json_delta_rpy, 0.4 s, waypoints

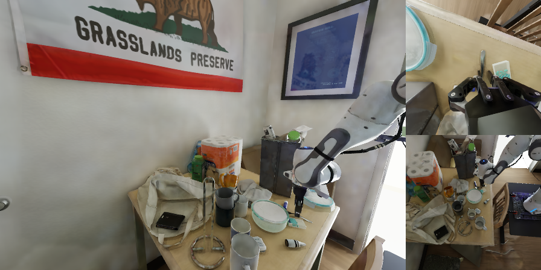R 493 -215 27, -2 -3 -100, -34 94 -2, 25. Camera 262 582 563, 77 -60 -20, -61 -79 2

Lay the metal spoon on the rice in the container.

{"arm": {"position": {"x": 3.4, "y": -2.2, "z": -13.9}, "rotation": {"roll": -0.2, "pitch": -0.6, "yaw": -0.2}}}
